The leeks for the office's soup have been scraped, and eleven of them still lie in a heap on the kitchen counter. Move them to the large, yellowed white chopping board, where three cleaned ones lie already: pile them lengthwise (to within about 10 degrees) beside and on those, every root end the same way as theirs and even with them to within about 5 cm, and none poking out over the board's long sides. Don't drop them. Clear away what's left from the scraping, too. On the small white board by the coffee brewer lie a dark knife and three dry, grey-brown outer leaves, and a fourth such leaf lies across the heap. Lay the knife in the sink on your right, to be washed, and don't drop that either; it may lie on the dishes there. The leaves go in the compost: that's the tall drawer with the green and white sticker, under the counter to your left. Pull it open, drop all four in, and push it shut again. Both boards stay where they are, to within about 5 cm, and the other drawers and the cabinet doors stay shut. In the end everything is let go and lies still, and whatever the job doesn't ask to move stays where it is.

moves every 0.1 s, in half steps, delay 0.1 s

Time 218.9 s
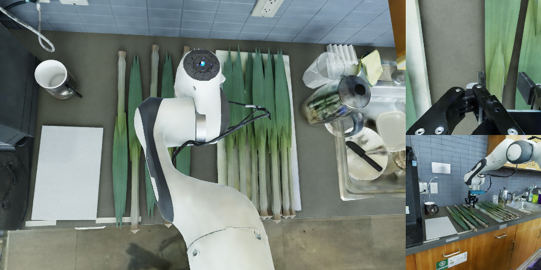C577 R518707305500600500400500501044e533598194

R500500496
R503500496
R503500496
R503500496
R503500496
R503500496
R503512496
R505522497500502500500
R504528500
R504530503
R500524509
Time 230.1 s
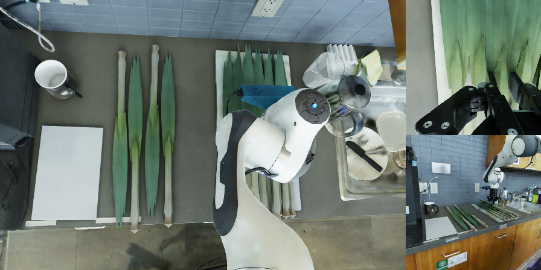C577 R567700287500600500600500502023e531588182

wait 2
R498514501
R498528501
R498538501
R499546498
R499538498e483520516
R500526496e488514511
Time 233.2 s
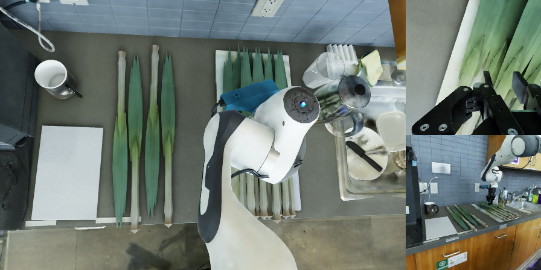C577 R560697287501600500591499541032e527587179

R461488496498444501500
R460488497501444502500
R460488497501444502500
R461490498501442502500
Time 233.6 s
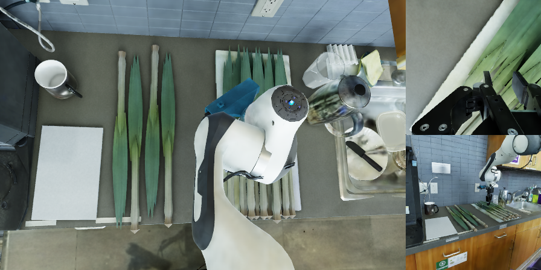C577 R554697286500600500576500565032e528586178

R462490498500442500500
R464492497500444500500
R465492498500444500500
R467492497503444501500
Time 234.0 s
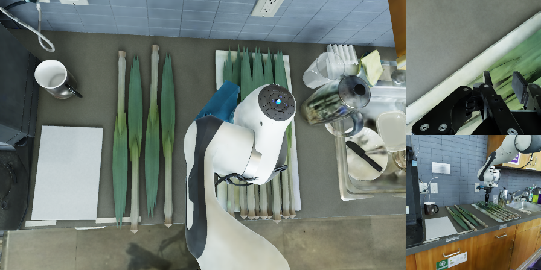C577 R548697286501600499555501584032e529585177

R468492499503444501500
R468492499501444502500
R469492496501444502500
R470492498501444502500
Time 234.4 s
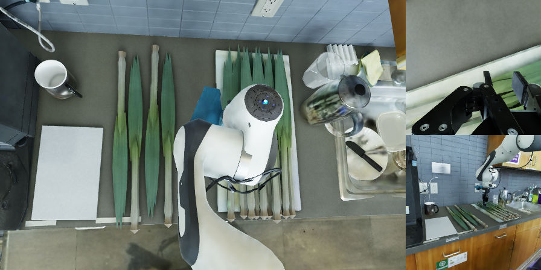C577 R542697285500600499529501596032e529584176

R470492500502444499500
R470494500502444499500
R469496501502444499500e527488499
R469500501500444500500e525490500
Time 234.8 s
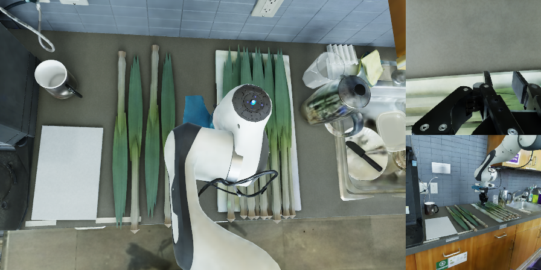C577 R537697285500600500501500600032e530583176

R470502500500444500500
R471502502500444500500
R472502503502444499500
R471504504502444499500
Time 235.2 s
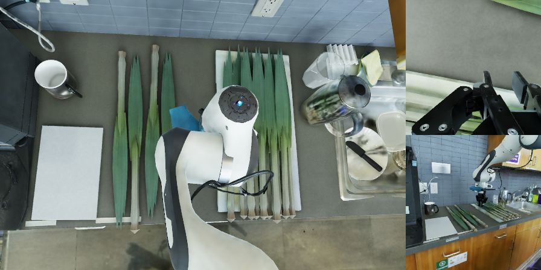C577 R531699284500600499473501596032e531583176

R471504504502444499505
R471506504502444499505
R472506506502444499505
R472506508501444497500
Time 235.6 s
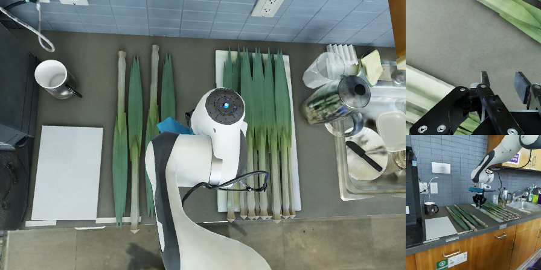C577 R525701284499600499447500585037e531584176

R472506508501444497500
R473506510503444496500
R474508511503444496500
R474510511503444496500
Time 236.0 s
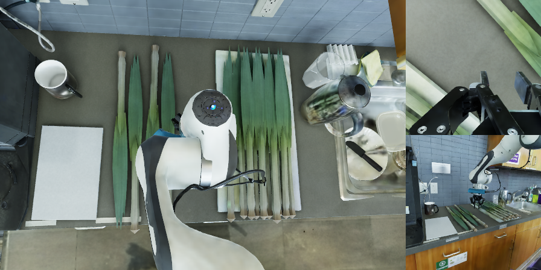C577 R520702283499600500425499566038e531584177

R473512512501444497500
R474512514501444497500
R475512516503444496500
R475514518502444495500
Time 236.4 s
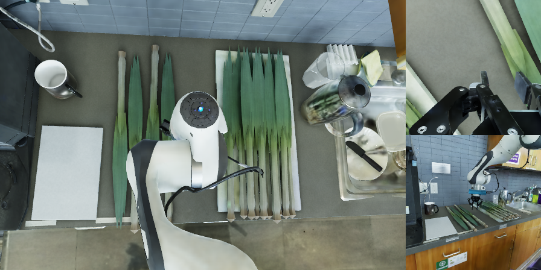C577 R514703282498600499409498542038e531584177

R475514518502446495500
R480512518502452495500
R485512519502460495500
R494510519502474495500
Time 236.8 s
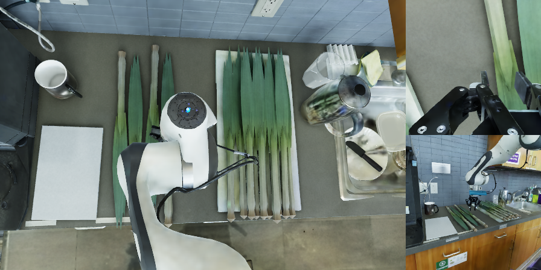C577 R509704282498600499402498518038e530585178

R495510521502476495500
R494510519503474496500
R490510519503472496500
R490510519503472496500
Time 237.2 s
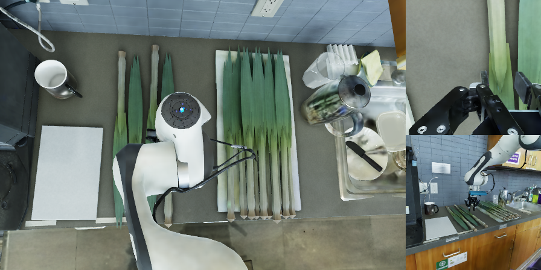C577 R507705282498600499400498506038e530585178

R496508518502480495500
R501508520502488495500
R506506520502494495500
R506506520502496495500
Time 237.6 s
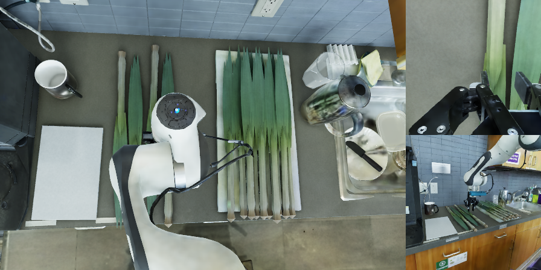C577 R506705282498600499400498499038e530586179

R508506519
R508506519
R506506515
R504506512
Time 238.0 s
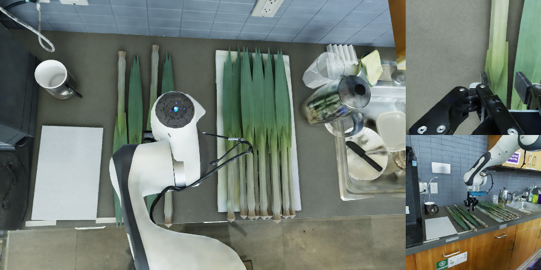C577 R507706284500600500400500497038e529586180

R500504504
R498500501
hold
R499496498
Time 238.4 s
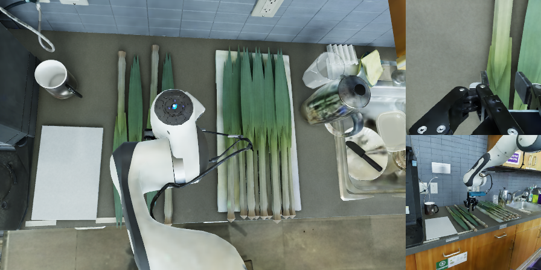C577 R507706285500600500400500496038e529587181

hold
R500498496
R500498496
R500498496
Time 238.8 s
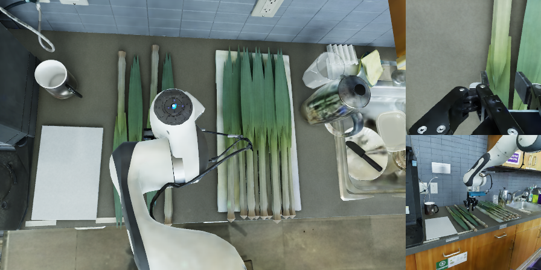C577 R507706285500600500400500497038e529587181

R500498496
R500498496
R500498496
R499512489
R499522485
R499530482498498501500
R499534482
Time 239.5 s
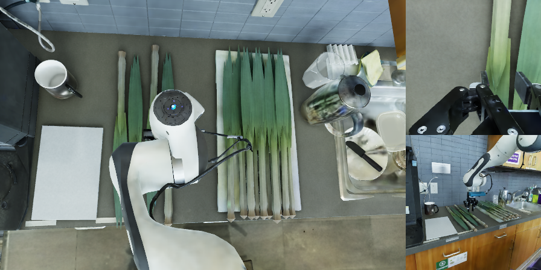C577 R506708284501600499400501497038e529587181

R501530488
R501528493
R501528497
R500528500
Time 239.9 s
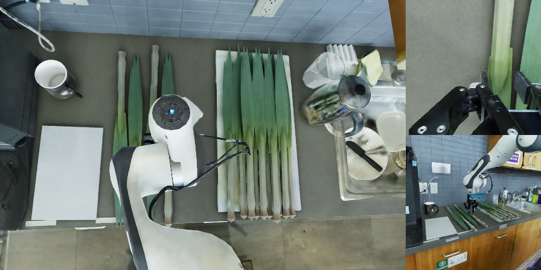C577 R506711282501600499400501497038e529588181

R500530500
R498526501
R498520501
R498514501
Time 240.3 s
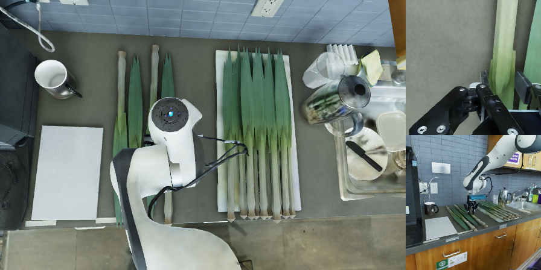C577 R507713282502600499400502497038e528588182

R498510501
R498510501
R498510501
R500508500
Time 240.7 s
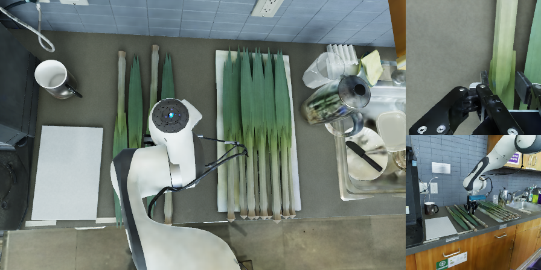C577 R506714282501600500400501497038e528589182

R500504500
hold
hold
hold
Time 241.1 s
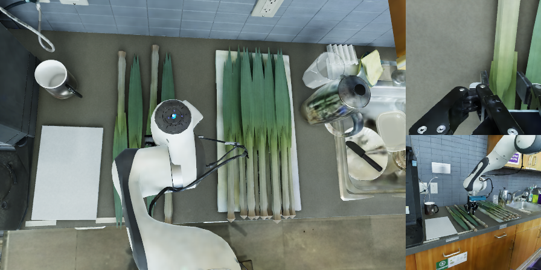C577 R507715282500600500400500497038e528589182

hold
R500498500500498500462
R500498500500498500462
R500498500500500500465
